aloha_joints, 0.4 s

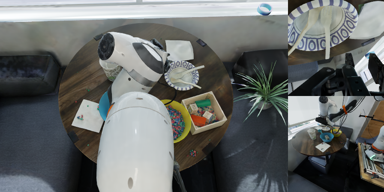R joints 1 27 -2 -95 -56 140 115, 775 -98 150, 44 -54 -71, 90 31 31, 26. Camera 275 -13 796, 46 1 -89, 1 -100 0
[0.020, 0.465, -0.036, -1.659, -0.972, 2.436, 2.015, 0.30]

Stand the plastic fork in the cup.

[-0.164, 0.474, 0.037, -1.661, -0.722, 2.562, 1.744, 0.29]
